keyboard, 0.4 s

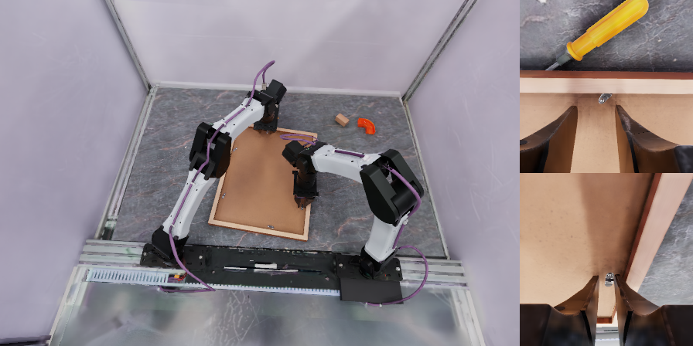R 155 884 364, 3 100 -1, 99 -3 -9, 15. L 31 869 670, 6 89 46, 99 1 -15, 35. Camera 910, 1 88 48, 100 -1 0

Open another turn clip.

R> x1 L> f12
